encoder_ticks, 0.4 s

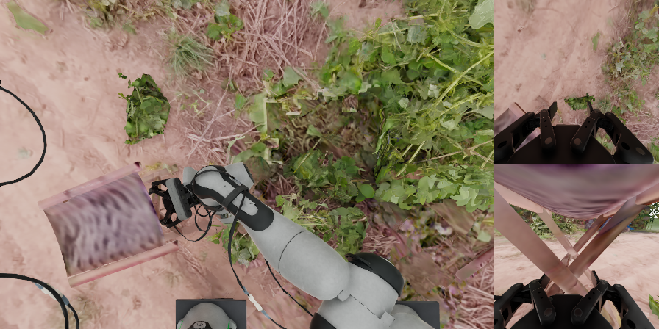R joints 44 77 15 -59 93 127 -139, 367 486 157, -33 93 -17, 94 34 2, 89. L joints 17 24 18 -79 -11 116 -33, 642 685 493, 24 10 -97, 92 -36 19, 70. Camera 487 145 1055, 3 3 -100, -1 -100 -3
2551,2921,2220,1374,3108,3496,467,89,2244,2324,2257,1147,1921,3369,1673,70

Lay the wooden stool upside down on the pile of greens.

2550,2916,2218,1367,3105,3490,471,50,2244,2324,2257,1147,1921,3369,1673,70
